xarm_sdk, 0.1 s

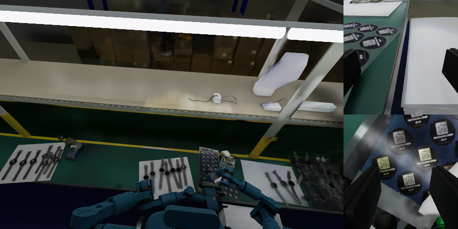R 494 -217 66, 29 19 -94, 55 -84 0, 41. L 345 -317 15, 10 -96 -27, -99 -10 0, 72. Camera -73 59 1272, 70 5 -71, 9 -100 3
right.set_servo_cartesian([494.5, -217.3, 65.6, 179.9, -20.1, 33.2])
right.set_gripper_position(479)
left.set_servo_cartesian([344.7, -317.3, 15.3, -179.0, -74.4, -85.2])
left.set_gripper_position(850)

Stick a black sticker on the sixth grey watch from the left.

right.set_servo_cartesian([465.7, -278.2, 61.3, 179.5, -18.8, 31.8])
right.set_gripper_position(478)
left.set_servo_cartesian([344.5, -315.1, 11.4, -179.7, -73.8, -84.7])
